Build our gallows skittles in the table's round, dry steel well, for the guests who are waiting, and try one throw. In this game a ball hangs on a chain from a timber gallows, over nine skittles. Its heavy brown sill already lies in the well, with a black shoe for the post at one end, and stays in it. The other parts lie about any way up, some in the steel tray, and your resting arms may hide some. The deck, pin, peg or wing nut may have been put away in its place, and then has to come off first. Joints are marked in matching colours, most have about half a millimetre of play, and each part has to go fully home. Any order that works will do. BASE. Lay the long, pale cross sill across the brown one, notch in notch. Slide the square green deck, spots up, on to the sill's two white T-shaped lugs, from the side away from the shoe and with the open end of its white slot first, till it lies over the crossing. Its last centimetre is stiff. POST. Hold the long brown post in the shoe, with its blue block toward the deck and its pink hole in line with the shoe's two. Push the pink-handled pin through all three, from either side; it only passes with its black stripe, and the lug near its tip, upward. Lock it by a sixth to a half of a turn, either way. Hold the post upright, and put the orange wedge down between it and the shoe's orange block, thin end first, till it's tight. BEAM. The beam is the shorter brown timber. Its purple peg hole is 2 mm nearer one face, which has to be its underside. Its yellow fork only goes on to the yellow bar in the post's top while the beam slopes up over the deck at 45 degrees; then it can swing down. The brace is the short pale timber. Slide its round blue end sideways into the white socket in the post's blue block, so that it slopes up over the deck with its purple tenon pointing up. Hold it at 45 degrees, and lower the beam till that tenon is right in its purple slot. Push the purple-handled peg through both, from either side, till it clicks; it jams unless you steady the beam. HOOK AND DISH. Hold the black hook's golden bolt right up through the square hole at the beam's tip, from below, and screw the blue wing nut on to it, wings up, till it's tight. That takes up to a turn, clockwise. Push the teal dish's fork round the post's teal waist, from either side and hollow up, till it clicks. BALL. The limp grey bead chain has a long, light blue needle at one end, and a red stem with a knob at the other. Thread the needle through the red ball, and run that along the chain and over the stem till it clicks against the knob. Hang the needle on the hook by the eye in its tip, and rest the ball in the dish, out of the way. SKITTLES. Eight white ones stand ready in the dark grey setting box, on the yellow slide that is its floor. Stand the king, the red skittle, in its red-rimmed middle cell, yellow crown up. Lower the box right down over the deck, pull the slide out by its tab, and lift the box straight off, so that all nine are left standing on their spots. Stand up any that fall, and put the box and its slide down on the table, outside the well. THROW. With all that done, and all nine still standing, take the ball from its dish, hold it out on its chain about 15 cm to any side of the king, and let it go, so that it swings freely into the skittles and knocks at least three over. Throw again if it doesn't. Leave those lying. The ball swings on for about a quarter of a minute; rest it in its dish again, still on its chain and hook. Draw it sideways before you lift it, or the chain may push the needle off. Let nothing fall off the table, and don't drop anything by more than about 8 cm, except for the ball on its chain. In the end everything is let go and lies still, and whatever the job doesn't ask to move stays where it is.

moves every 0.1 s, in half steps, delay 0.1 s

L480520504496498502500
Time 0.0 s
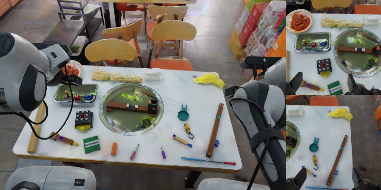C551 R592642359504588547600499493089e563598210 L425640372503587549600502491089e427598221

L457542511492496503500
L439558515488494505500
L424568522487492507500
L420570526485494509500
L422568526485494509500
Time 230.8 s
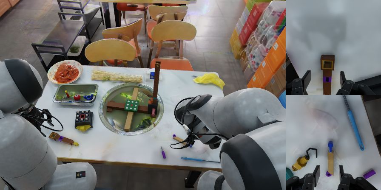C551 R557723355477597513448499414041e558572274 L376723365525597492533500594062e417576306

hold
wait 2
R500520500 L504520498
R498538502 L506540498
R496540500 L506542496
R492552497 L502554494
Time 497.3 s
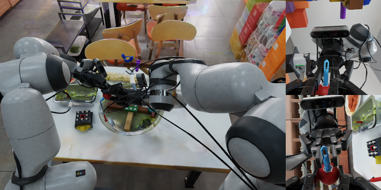C551 R456666381406523524521597493040e561573287 L466663385580489441482402495022e417597340

L500500500500500502477
L500500500500500500479
L500500500500500500490
L500500500500500500490
L500500500500500500490
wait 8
L519498516498506504490
R498500500 L538496531496514506490
L556492549496514506490
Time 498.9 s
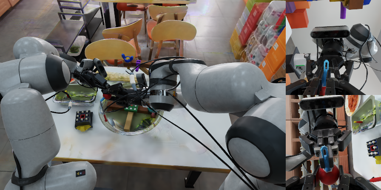C551 R457666382406523524521597493040e561573287 L467663386580491440484401495009e419598341

R496500498 L569490562496512504490
R490510495504498498490 L567492567500508500490
R485518493508494495490 L561496567506504496490
R480536496519492489490 L539506561519498493490
R476550500529488484490 L521512560531492492490
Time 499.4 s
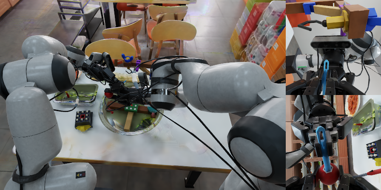C551 R458666382406523525523597496040e561573288 L477661394578495438485402489009e421599343

R475564508538486479490 L502518554539488491490
R475570518540486477490 L490518549545486489490
R474570526542486477490 L486516545549484490490
R473568532544486477490 L483512541549484490490
R475566536544486477490 L479508534549484490490
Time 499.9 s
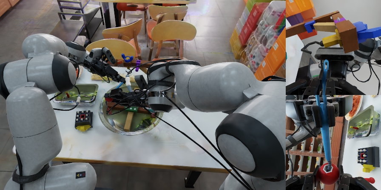C551 R457675383407528524533593517040e556575291 L478664401583505444482409464009e421598342

R477568538544488477490 L480506527549482490490
R477570542544488475490 L478504520547482488490
R478570544544488475490 L478502518547480488490
R479556536533492483490 L485500511533484491490
R481552537531494484490 L485498509529484490490
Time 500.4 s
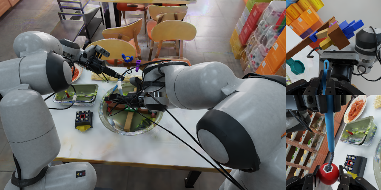C551 R456683387409534524541582540040e550577295 L475665406589515456482425437009e420594337

R483548535529494484490 L487498509527486490490
R485546537529496486490 L487498509527486490490
R485538533523498490490 L489498507521490494490
R486536531521498490490 L490496505517490493490
R486536531521498492490 L489496507517490493490
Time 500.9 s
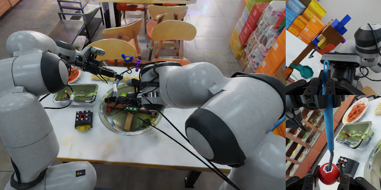C551 R455688390410537525545573551040e546579297 L473666407592518464484435426009e420590333

R488534531521500492490 L489496507517490493490
R488536531521500492490 L487496507517490493490
R487538533521500490490 L487496507517490493490
R488536531519500491490 L489496507515490493490
R488530527515500493490 L492496505510494495490
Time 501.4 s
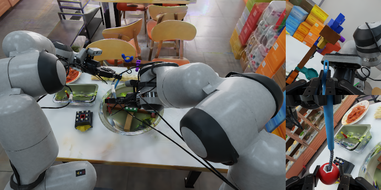C551 R455691392411539526546567558040e544581299 L472666408594518470486443419009e420588331

R488526525512502495490 L494494504506496496490
R490522523510502497490 L496494504504496496490
R490520521508502497490 L496494506
R490520521508502497490 L496496506
R493518517506502496490 L496496504
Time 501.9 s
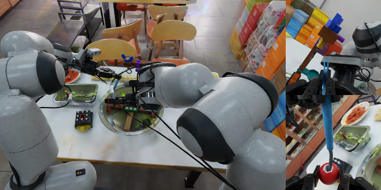C551 R454692393412539527547564560040e542582300 L472665408595518473486445418009e420587329

R493516513 L496498502
R497510508
R500502504
R502496500
R504492498
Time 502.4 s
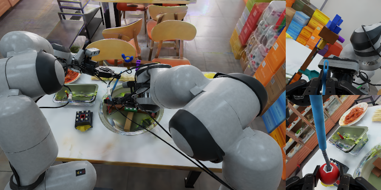C551 R453695395413540528548562562040e539583301 L471665408595517474487446417009e420587329

R504492498
R502492496
R502492496
R502494496
R502494496
R502494496
R502494496
R502494494
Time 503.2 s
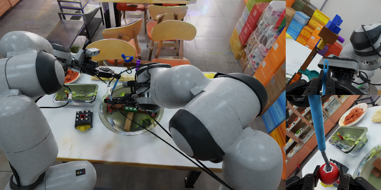C551 R453694395413540528548562562040e539583301 L471665408595517474487446417009e420587329

R502496494
R502500494
R502502494
R502504494
R502502494
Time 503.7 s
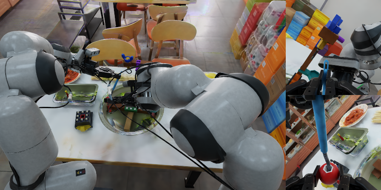C551 R453694395413539528548562561040e539583300 L471665408595517474487446417009e420587329

R500502496
R496504494
R494508494
R493510491
R491514491
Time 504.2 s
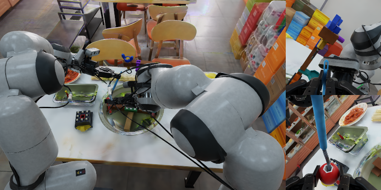C551 R453695394413540528548563561040e539583300 L471665408595517473487446417009e420587329

R489516491
R489518493
R489520493
R486522495
R486524497
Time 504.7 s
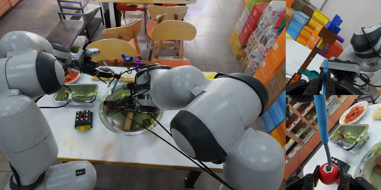C551 R452696392413539528548563560040e539583300 L471665408595517473487446417009e420587329

R486526497
R486530497
R486530499
R484534499
R482534499
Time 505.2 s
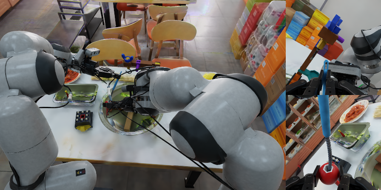C551 R451697391413539528548563560040e539583300 L471665408595517473487446417009e420587329

R484534499
R482534499
R482534499
R482532499
R482532499
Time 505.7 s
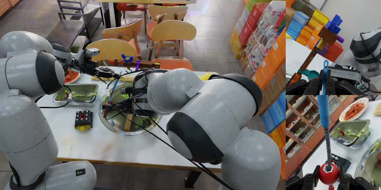C551 R450700389413540529549563560040e537584300 L471665408595517473486446417009e420587329

R482534497
R482536497
R480536496
R480536496
R482534499
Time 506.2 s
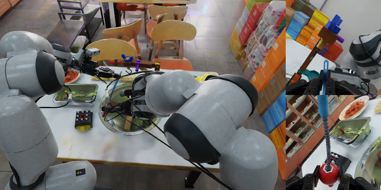C551 R449702388413540529549563560040e536585301 L471665408595517473486446417009e420587329

R482534499
R482534499
R482534499
R482534497 L502496504
R482534495 L504492506
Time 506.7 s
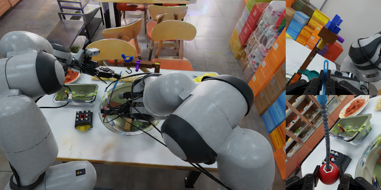C551 R448705386413540529549563560040e534586301 L471665408595517473486446417009e420587329

R482534495502496498490 L505488508
R484532495 L505486508500500498490
R486532495 L505484510
R486534495500496498490 L505482512500498496490
R487538493500494498490 L507478515
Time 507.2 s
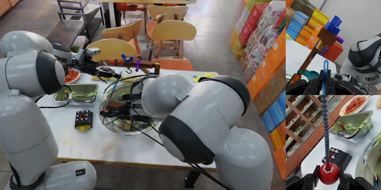C551 R447707385413540528549563560040e533587301 L472665408595517473486446417009e420587329

R485540491500494498490 L507476515
R483544487498494496490 L509472517500496494490
R483548485498492496490 L511468519500496494490
R481554480498492494490 L512464521501496492490
R482556478498492494490 L512462521501496492490
R482556478498492494490 L512464521501496492490
R482556478498492494490 L512464521501496492490
R482556478498492494490 L512464521501496492490
R482556478498492494490 L512464521501496492490
R482556478498492494490 L512464523501496492490
R482556478498492494490 L512464523501496492490
R482556478498492494490 L512464523501496492490
R482556478498492494490 L512464523501496492490
R487546489498492494490 L512466525500496494490
R492536499498494496490 L514468529500496494490
R497528510498494496490 L514472531500496494490
R501520516498494496490 L512476531
R500512520498494498490 L512484531498498498490
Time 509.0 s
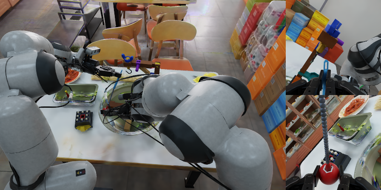C551 R448706387413540530549563560040e533587302 L472663410595516474486447416009e420587329

R502506522498492498490 L508492529
R504500526498492498490 L506500527496500502490
R506494531498494500490 L504508526
R505488533 L504514524
R503484532 L502520522
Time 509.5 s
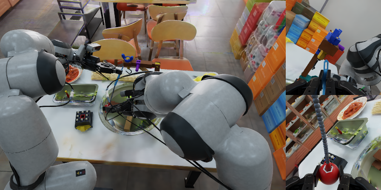C551 R450704391413540530549561561040e534587303 L474660412595517474486448416009e420587330

R504482530 L500524520494502502490
R500486524 L499524518494502502490
R500488522 L499524518494502502490
R500488520498496502490 L497524516494502504490
R500488522 L497524514494502504490
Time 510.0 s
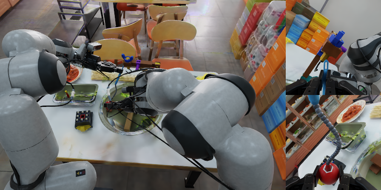C551 R452702394413540530549561562040e535586303 L474661414595517474486448416009e420588331

R500488524 L497524512494502504490
R502486524 L497524512496502504490
R500490520 L497524510496502504490
R497494516 L497524510496502504490
R495498512 L495524508494502504490
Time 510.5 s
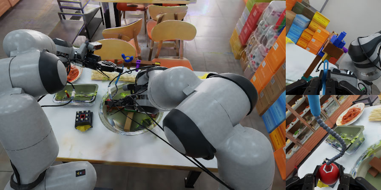C551 R453700397413539531549561562040e536586303 L474661415595517474486448416009e420589332

R493500509 L495526508494502504490
R493500508 L495524508
R493500508 L496520506
R495500510 L496512502
R497504510 L496504500
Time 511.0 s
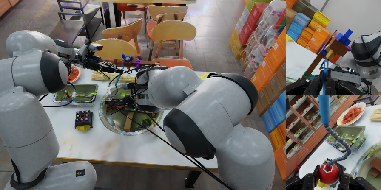C551 R452699397412539529548562562040e536586303 L474664416595517473486445418009e420591334

R497508508 L498498498
R498512504 L498494496
R498512502 L498494496
R498510502 L498496494
R498506502 L498496494
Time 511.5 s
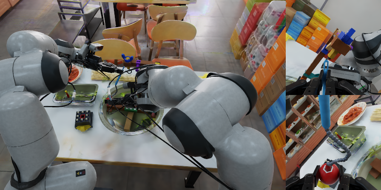C551 R452699398412539528548563562040e536587304 L474665416594518472486445418009e420591334

L498496494
L498496494
L500496494
L500496494
L502498494
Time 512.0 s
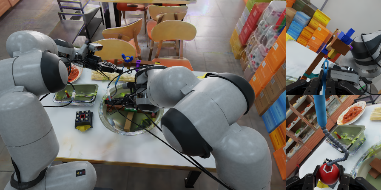C551 R452700398412539528548562562040e535587304 L473664416594518472486445417009e419591334

L500498494
L500500496
hold
hold
hold
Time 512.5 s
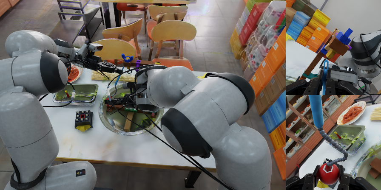C551 R452700398412539528548562562040e535587304 L474664415594517472486445418009e420591334

hold
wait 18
L504502500504492498490
L506506498506484496490
L508504497506484494490
L507500491504488494490
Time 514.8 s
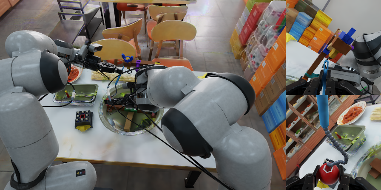C551 R452700398412539528548563562040e535587304 L474665416596518477490446416009e420590333

L505494490504492496490
L502492494504494496490
L502492496504496496490
L502494496502496496490
L502496496
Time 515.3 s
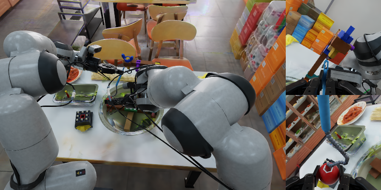C551 R452700398412539528548563562040e535587304 L474665416596517479491447416009e420588331

hold
hold
hold
hold
hold
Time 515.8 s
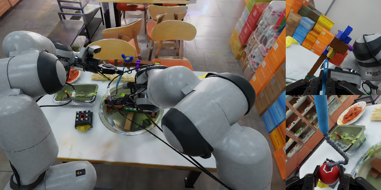C551 R452700398412539528548563562040e535587304 L475665415597517480491448415009e420588330

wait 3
L502506500
L506510500
L506510500
L508508501
L508506501
L506506500
L506506500
L506504502
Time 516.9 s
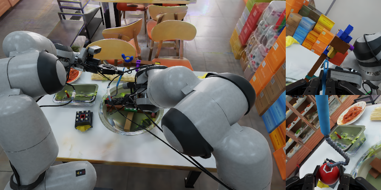C551 R452700398412539528548563562040e535587304 L475665415597517480492448415009e420588330

L504504502
L502502502
hold
hold
L498502502
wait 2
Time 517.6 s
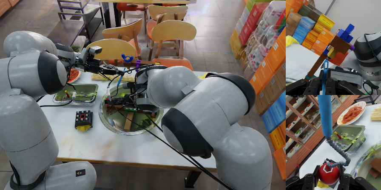C551 R452700398412539528548563562040e535587304 L476666415597517480492447415009e420588330

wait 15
L504502498
L508506499
L508506499
L508506499
L506504498
